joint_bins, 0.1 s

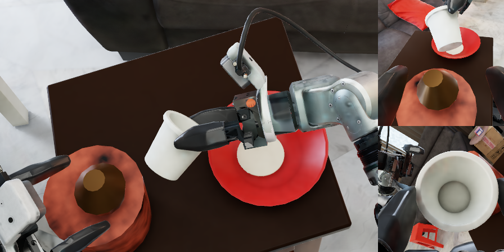R joints -44 -30 8 21 64 67 46, 318 -12 923, 16 98 -15, 58 -22 -78, 68. L joints -14 72 -4 -13 -48 13 -58, 270 125 949, 33 -87 -37, -94 -29 -17, 77. Camera 4 1 1607, 43 -2 -90, -27 -96 -10

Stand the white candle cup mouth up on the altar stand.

124 127 132 128 123 127 124 89 116 133 121 126 127 143 130 255
